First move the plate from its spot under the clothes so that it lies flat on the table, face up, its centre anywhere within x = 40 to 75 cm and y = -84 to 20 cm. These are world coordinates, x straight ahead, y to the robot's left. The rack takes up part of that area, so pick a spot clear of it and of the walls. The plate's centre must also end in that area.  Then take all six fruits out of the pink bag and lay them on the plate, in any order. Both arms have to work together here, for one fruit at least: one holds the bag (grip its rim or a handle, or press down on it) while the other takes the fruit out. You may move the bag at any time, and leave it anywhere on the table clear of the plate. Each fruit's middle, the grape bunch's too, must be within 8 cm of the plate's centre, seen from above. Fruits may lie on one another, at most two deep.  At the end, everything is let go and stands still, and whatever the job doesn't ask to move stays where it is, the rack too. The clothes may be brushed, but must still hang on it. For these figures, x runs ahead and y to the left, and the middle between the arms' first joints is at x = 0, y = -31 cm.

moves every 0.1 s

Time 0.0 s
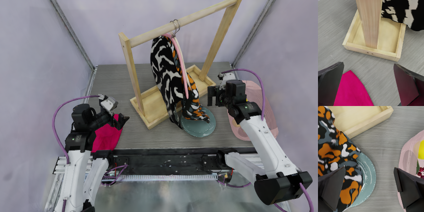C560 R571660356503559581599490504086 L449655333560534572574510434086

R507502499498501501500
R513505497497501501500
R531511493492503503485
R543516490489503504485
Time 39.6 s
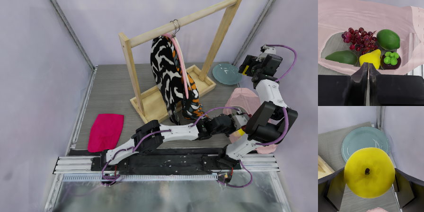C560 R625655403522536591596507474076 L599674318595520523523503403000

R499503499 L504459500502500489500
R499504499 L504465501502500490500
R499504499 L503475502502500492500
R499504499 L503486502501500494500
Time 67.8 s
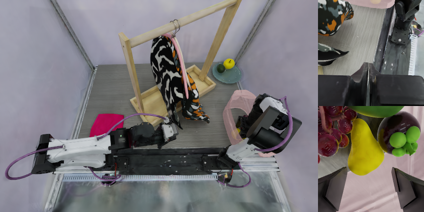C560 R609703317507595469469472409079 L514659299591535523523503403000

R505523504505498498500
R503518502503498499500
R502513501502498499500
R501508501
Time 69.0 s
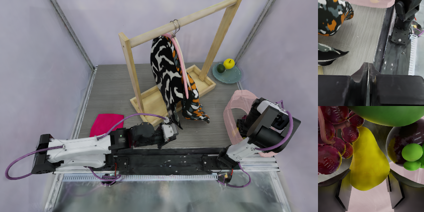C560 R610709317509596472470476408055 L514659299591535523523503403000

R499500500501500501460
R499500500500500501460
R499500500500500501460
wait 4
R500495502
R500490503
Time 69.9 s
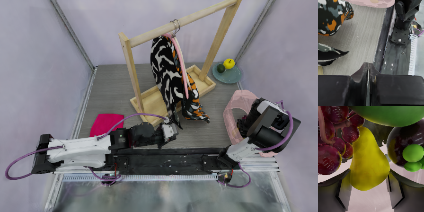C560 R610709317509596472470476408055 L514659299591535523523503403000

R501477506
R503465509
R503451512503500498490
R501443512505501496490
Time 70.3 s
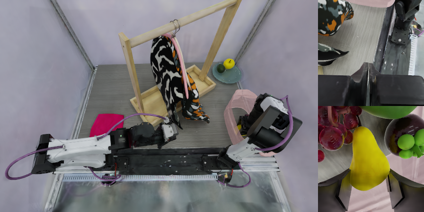C560 R611702320508596473471476407055 L514659299591535523523503403000

R498437512507501495490
R495432512508501494490
R493432512508501494490
R492434511507502495490
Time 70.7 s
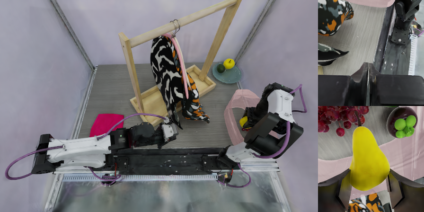C560 R613682326515597482470487405055 L514659299591535523523503403000

R495436516509495491490
R498436521510489487490
R503450535510480483490
R510462546509474480490
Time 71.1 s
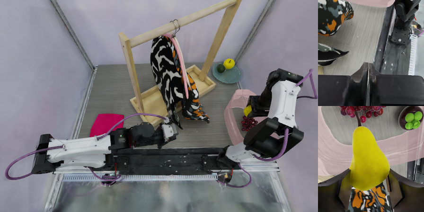C560 R612667333524597493478499403055 L514659299591535523523503403000

R517478559507469479490
R524488572506467478490
R529492582507466477490
R531491587509465475490
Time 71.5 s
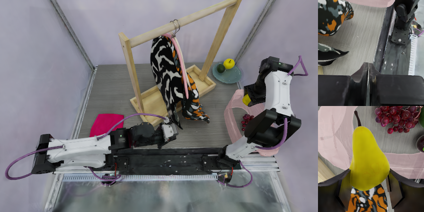C560 R616666353538592507514502401055 L514659299591535523523503403000

R531486589511464475490
R530483591512464474490
R530481593513463474490
R529481595513463474490
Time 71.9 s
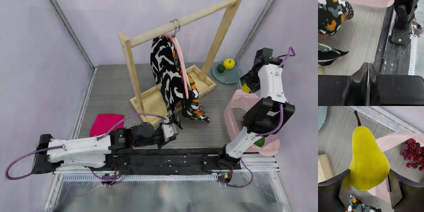C560 R624668376547584527548502412055 L514659299591535523523503403000

R527484595514463475490
R525487596514463476490
R520493592515468479490
R517496589516472482490
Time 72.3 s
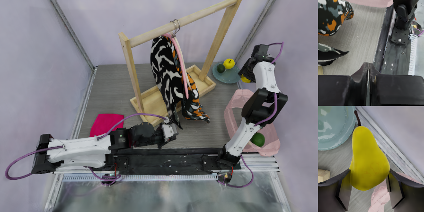C560 R632673398548576545573495432055 L514659299591535523523503403000

R514501586517475484490
R513502584518477486490
R512503582519478487490
R512502580519479487490
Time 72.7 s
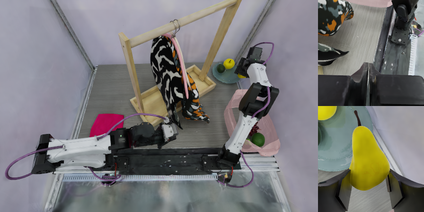C560 R636683414543570556584492446055 L514659299591535523523503403000

R511496572519481488490
R510490565518484489490
R508481552517488491490
R506474542516491492490
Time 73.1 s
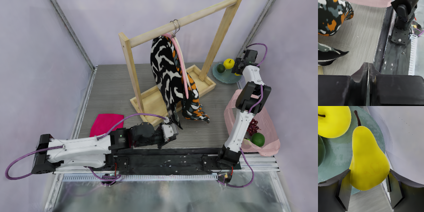C560 R638694430537564567591489460055 L514659299591535523523503403000

R503469531514494493490
R502467524513496495490
R502468521513498495490
R502470519512498496490
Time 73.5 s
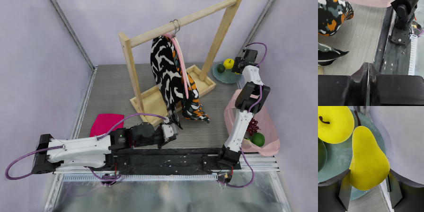C560 R639693432536562570592488463055 L514659299591535523523503403000

R501471518512499496490
R501473517511499497490
R502474515510499497490
R502478512508500498490
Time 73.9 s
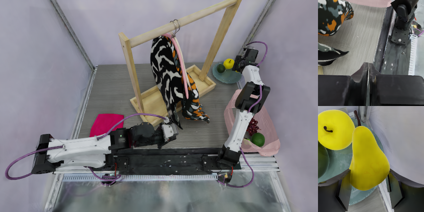C560 R639690435537558573592488463055 L514659299591535523523503403000

R501482509506500498490
R500488505504500499490
R499495501
R498499499
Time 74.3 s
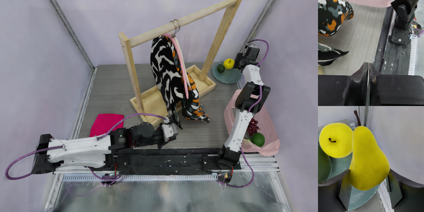C560 R640686437538553576592489462055 L514659299591535523523503403000

R498500498
R498500498
R498501498
R498501498
R498500498
R498501498
R498501498
R499500498
R499497499
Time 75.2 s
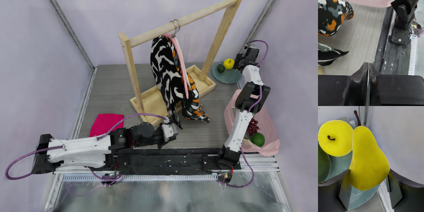C560 R640687437538554575592489462055 L514659299591535523523503403000

R499495500
R499495500
R499496500
R499497500
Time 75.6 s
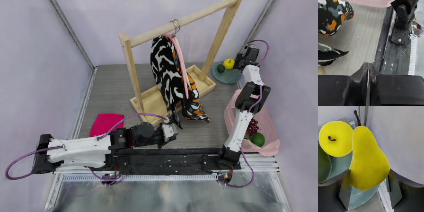C560 R640686437538553576592489462055 L514659299591535523523503403000

hold
hold
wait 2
R500505501499501501490
R500509503
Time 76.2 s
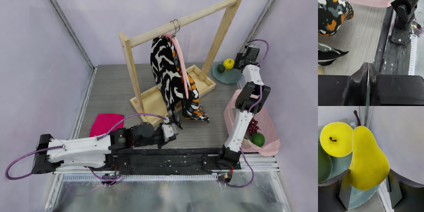C560 R640686437538553576592489462055 L514659299591535523523503403000

R499519507499504502490
R499529511499507502490
R499540515499509503490
R500556515497510504490
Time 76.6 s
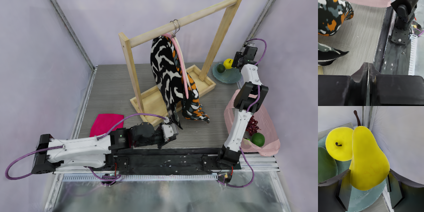C560 R638686440539552576591491460055 L514659299591535523523503403000

R503562509496509503490
R506557503496507502490
R508544501498506501490
R509535501499505500490
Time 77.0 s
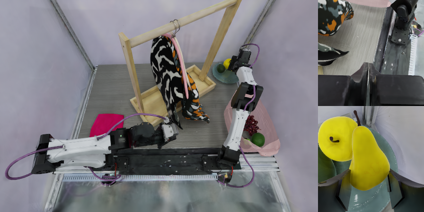C560 R637697441540555573590492457055 L514659299591535523523503403000

R508534501499504500490
R507537499498503500490
R506538498497503501490
R506537498496503501490
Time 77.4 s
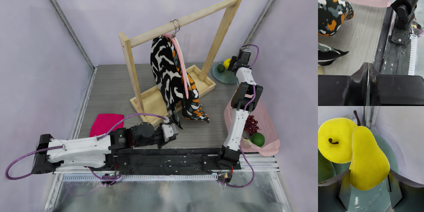C560 R637697442541554574589492456055 L514659299591535523523503403000

R507532499497503500490
R507532499497503500490
R507530499497503500490
R506530499497503500490
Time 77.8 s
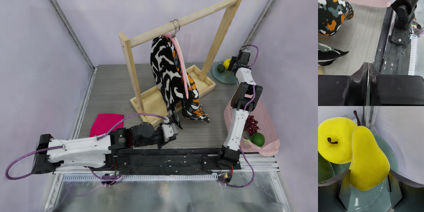C560 R638699442542553573589492455055 L514659299591535523523503403000

R505529498497503501490
R503523498497502501490
R502512498
R502498499
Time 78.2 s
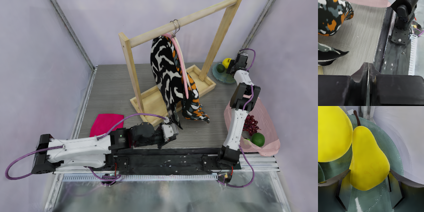C560 R638706442543555571588491454055 L514659299591535523523503403000

R501498499
R501498499
R501497499
R501498499
R501498499
R500498499
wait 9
R500498500500500500514
R500498500500499500511
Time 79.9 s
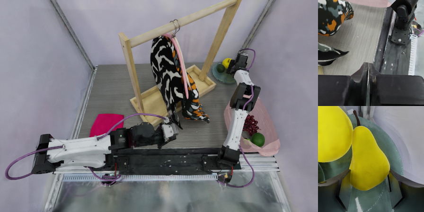C560 R638706441543556571588491454060 L514659299591535523523503403000

R500498500500499500510
R501497502
R500495503
R500495504
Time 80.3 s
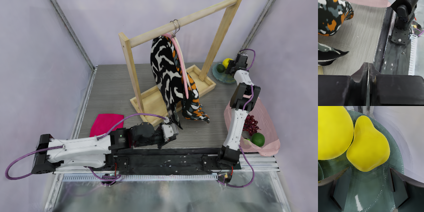C560 R638707441543557570588491454065 L514659299591535523523503403000

R500489503
R500483503
R500467501504500499500
R499450499504500499500
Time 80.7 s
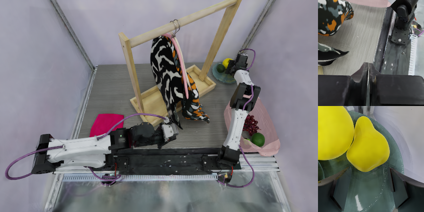C560 R638706441542558570588491454065 L514659299591535523523503403000

R498434492504500499500
R497420486505500499500
R495417470501502501500
R493425455495504504500
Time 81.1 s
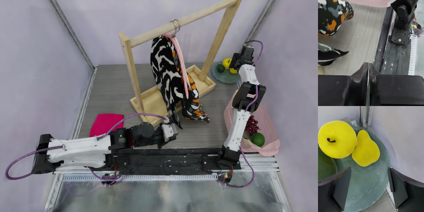C560 R637685437543554572588492454065 L514659299591535523523503403000

R491444438488506507507
R490462428484508509507
R490474421480508510509
R489478417479509511505
